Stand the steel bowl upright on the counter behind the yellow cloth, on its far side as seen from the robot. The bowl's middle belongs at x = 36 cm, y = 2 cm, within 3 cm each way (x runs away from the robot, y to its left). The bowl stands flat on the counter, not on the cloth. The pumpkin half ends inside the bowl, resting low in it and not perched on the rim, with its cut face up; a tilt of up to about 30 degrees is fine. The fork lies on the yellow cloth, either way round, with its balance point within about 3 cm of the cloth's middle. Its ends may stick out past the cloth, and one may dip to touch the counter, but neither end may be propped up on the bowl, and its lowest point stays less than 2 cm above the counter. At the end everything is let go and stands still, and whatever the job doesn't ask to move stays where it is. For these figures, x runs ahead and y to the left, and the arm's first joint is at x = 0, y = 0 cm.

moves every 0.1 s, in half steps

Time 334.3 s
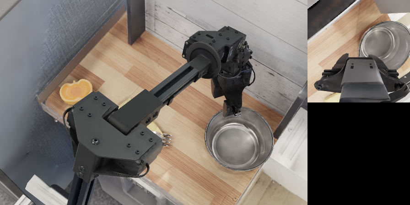C566 R527695337504598483471518594035

R504506499
R502502502
R504502501
R505502503
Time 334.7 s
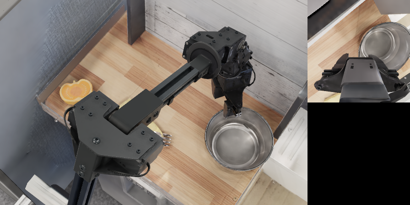C566 R527695337504598483471518594035

hold
hold
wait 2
R504514497
R507524495
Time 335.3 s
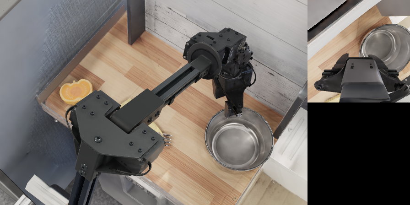C566 R528697337505598483471517594035

R507528491
R507522491
R501516494
R499516494
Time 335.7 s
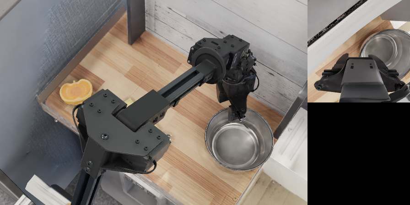C566 R530700337506599484471517594035

R499516494
R499518494
R499518494
R499518494
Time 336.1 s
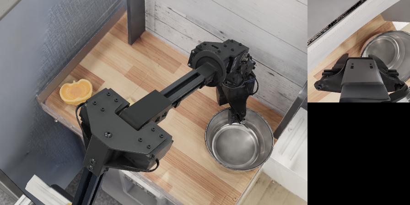C566 R530703337506599484471517594035

R497510494
R497504494
R497502496
R497502496
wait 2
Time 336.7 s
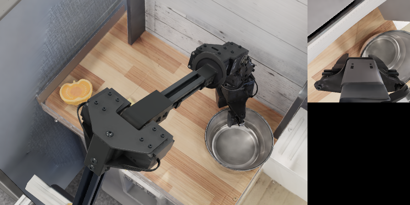C566 R530704336506598483470518594035

hold
hold
hold
R500500500500498500466
R502498500500498500466
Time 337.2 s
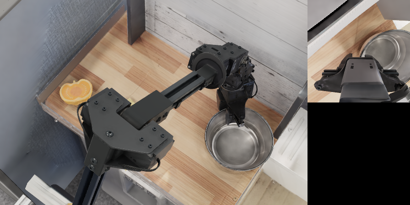C566 R529704336506598483470518594014

R500500500500500500479
R500500500500500502495
R500500500500500500495
R498498500500500500495
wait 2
R500484500
R500468500
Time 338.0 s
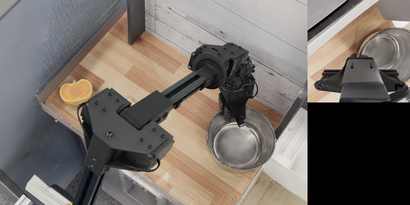C566 R529704335505598482470519594006

R480462519500490500495
R461458538502478500495
R459462542504478497495
R451474551504476497495
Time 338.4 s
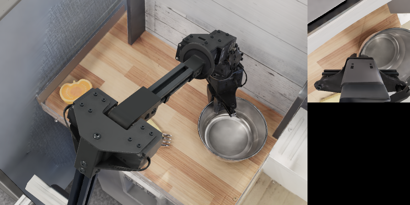C566 R523699339506598482461519590006

R445484554502476500495
R440488559502474500495
R442486559502474500495
R446488550502478500495
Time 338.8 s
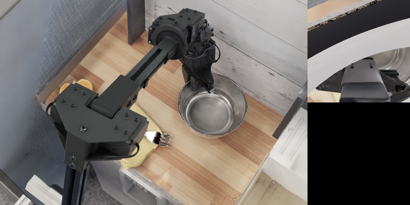C566 R513697348509598484447519583006

R456492543502482500495
R463494536502486500495
R472494528500488500495
R479502521500488500495
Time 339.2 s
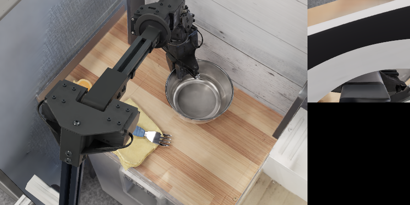C566 R508696354510598485440518578006

R484510516500490500495
R488512514502492500495
R488510514502492500495
R488510512502492500495
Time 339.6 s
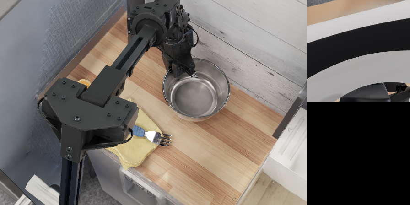C566 R506698355511598485437518576006

R486510512502490500495
R486510512502490500495
R489506510
R493502507
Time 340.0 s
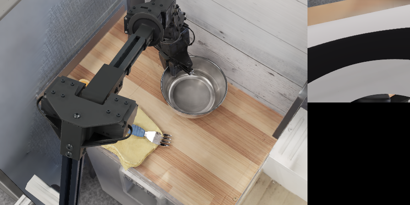C566 R505700357511598486435518574006

R493498505
R495498505
R495498505
R493500505
R495498505
R499498504
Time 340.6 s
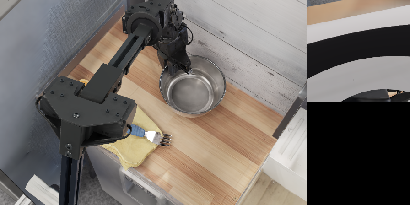C566 R505700357512598487434518573006

hold
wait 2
R500508500
R498514500
R498516500
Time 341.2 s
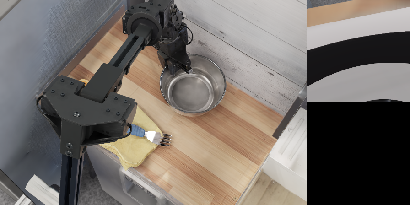C566 R505701358512599488434517573006

R496518499
R495518497
R495518497
R497512496
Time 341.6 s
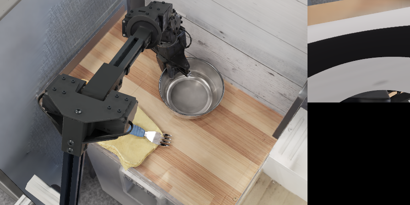C566 R504703358512599488433517572006

R498506498
R498504498
R498504498
R498504498
R498504498
hold
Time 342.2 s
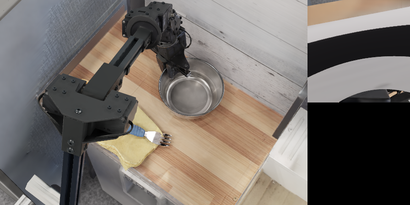C566 R504703358512599488433517573006

hold
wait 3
R500500498498502500521
R500500498498500500521
R500500500500500500516
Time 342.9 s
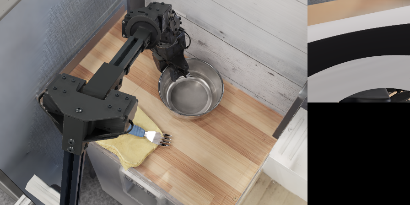C566 R504704358512598487434517573025

hold
hold
hold
R500476500500500500526
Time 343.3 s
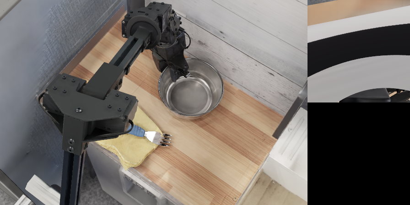C566 R504704358512598487434518573031

R500454500500500500526
R469438494506516501515
R440426490512530502500
R424446491514528502500
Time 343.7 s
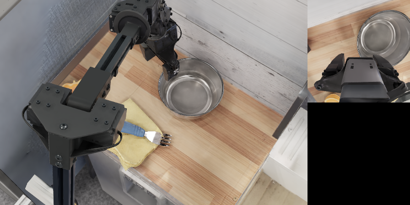C566 R497694356509599489445515582051

R421480485508522503500
R425496482506522503500
R450494491506514503500
R448492491508514503500
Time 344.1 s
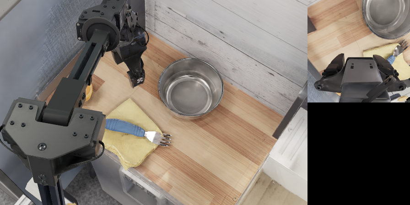C566 R484693352505599490457511589051

R438492489510522503500
R423492485508520503500
R444492492506512501500
R450496491506512503500
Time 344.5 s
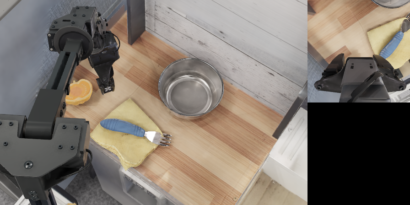C566 R472693350503600493469507595051

R448500489508518503500
R444498490508516503500
R452498493506512503500
R467496495506508501500
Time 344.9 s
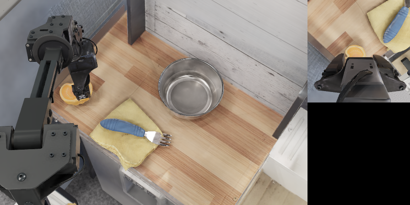C566 R463693348501600496480504598051

R483506496504508501500
R492514501504506501500
R496516501504506501500
R496514499502506502500
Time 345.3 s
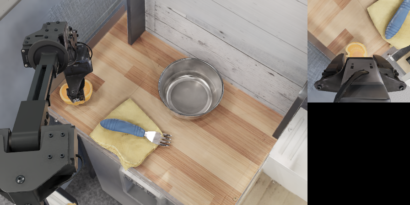C566 R461695348501600500484500599051

R496514499502506502500
R496514501502506502500
R494516499502506502500
R496512501
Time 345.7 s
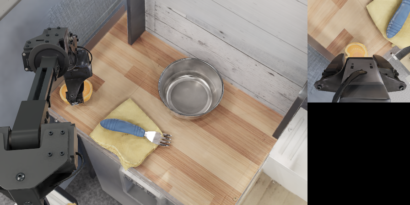C566 R461697348500600501487499599051

R498506500
hold
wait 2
R498514500
R498524500
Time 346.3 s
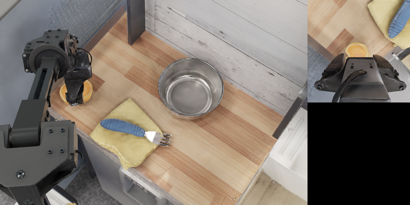C566 R461699348500600502487498599051

R500524498
R500520498
R502516500
R502516498
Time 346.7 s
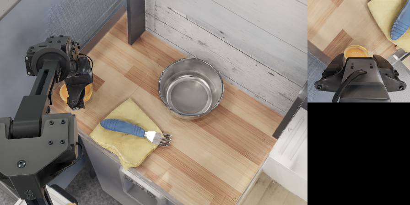C566 R461703348500600502488498599051

R502516500
R500514500
R502512498
R502506498
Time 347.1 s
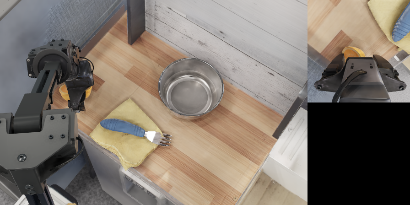C566 R460705348500600502488498599051

hold
hold
hold
hold
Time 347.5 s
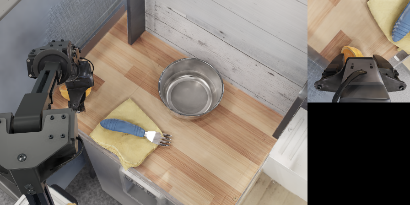C566 R460706348500600502488498599051

hold
hold
hold
R500470502
R500440502
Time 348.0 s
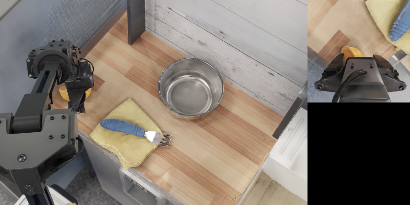C566 R460704346499600499488501599051

R500452502
R501472510
R501490504
R501492504
R501492504
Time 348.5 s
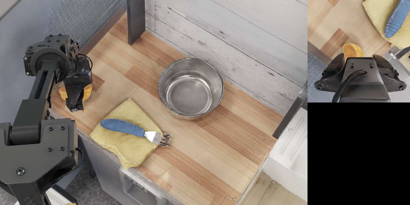C566 R460701346499600499488501599051

R501492504
R499494504
R500496502
hold
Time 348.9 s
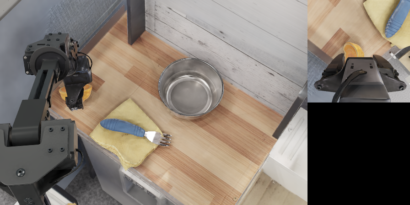C566 R460700346499600500488500599051

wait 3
R501502494
R503506490
R500506486
R500506488
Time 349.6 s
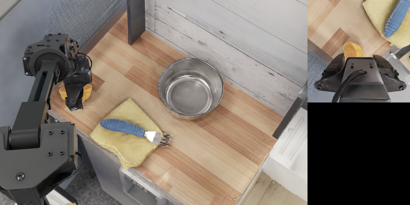C566 R460699346499600500488499599051

R502508486
R502508484
R502508484
R502506486
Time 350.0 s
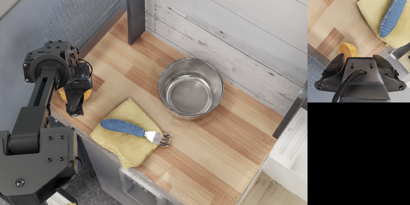C566 R461700343499600500488500599051

R502506486
R502506484
R502506484
R502506484
